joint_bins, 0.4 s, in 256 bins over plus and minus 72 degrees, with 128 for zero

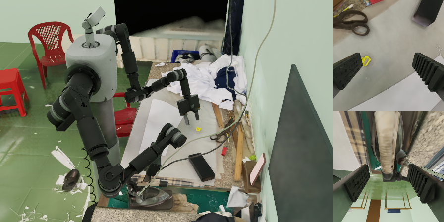R joints -42 42 40 -109 81 118 46, 327 -408 136, -34 -5 -94, 13 -99 0, 60. L joints -106 -113 128 -103 3 106 -2, 522 73 115, 26 -34 -91, -63 -77 10, 80. Camera 541 -1560 1297, -9 82 -56, 99 10 0

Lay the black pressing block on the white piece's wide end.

132 127 123 129 130 125 129 195 123 128 142 148 117 99 131 255
